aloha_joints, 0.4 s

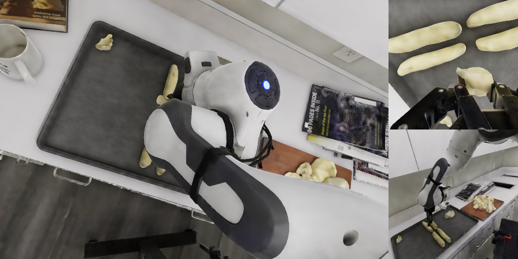R joints -7 28 11 -119 13 159 -62, 645 52 110, 22 17 -96, -77 63 -7, 29. Camera 449 200 724, 19 -32 -93, -7 -95 32
[-0.124, 0.485, 0.184, -2.074, 0.221, 2.772, -1.085, 0.33]

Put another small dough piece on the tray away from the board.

[0.009, 0.597, 0.131, -1.925, 0.154, 2.785, -0.964, 0.00]
